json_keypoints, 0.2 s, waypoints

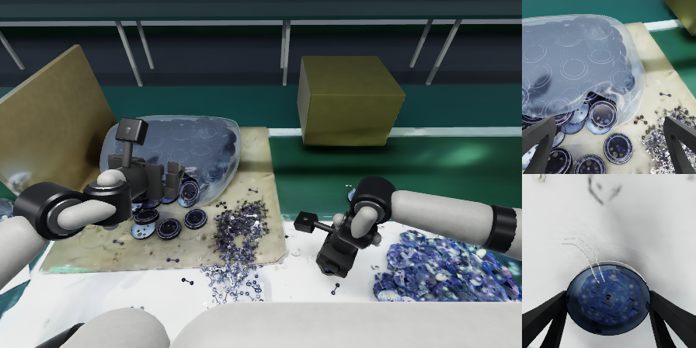R 344 -105 39, 3 10 -99, 87 -50 -2, 65. L 455 273 236, 85 -18 -50, -20 -98 0, 89. Base. Camera 65 59 622, 69 0 -72, 0 -100 0
{"right": {"points": [339.5, -116.3, 158.2, 306.9, -83.3, 39.7, 380.5, -125.8, 38.1]}, "left": {"points": [353.2, 294.1, 296.0, 444.1, 219.5, 236.5, 466.1, 326.4, 236.1]}, "base": [0.0, 0.0, 0.000]}

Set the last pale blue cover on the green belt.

{"right": {"points": [364.5, -123.1, 166.8, 338.3, -94.4, 47.7, 400.3, -130.5, 47.0]}, "left": {"points": [353.3, 294.3, 296.0, 444.1, 219.5, 236.5, 466.2, 326.3, 236.0]}, "base": [-0.1, 0.0, 0.000]}
